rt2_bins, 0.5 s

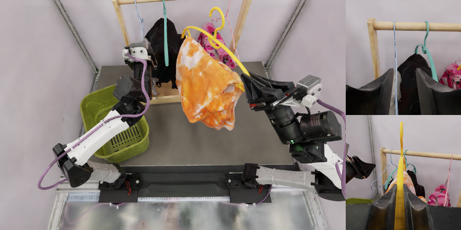R 166 -174 576, 73 48 50, 56 -83 -1, 10. L 354 129 528, 92 4 39, 3 -100 4, 37. Camera -175 11 973, 49 3 -87, 0 -100 -4

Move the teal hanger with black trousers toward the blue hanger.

0 201 178 110 127 129 73 255 128 127 128 129 128 126 145
